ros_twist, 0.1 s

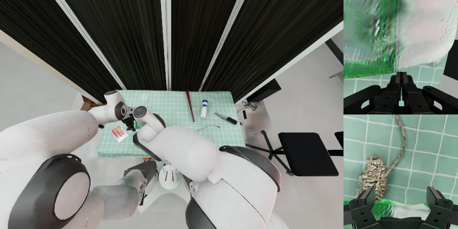R 380 152 91, -1 -1 -100, -98 -20 1, 67. L 359 298 96, -42 -14 -90, -87 -21 44, 1. Camera 216 -4 860, 35 1 -94, 6 -100 1

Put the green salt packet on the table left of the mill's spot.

right_twist: {linear: {x: -0.119, y: -0.069, z: 0.001}, angular: {x: 0.00, y: -0.02, z: -0.16}}
right_gripper: {position: 0.067}
left_twist: {linear: {x: -0.100, y: -0.072, z: 0.001}, angular: {x: 0.00, y: 0.00, z: -0.15}}
left_gripper: {position: 0.000}
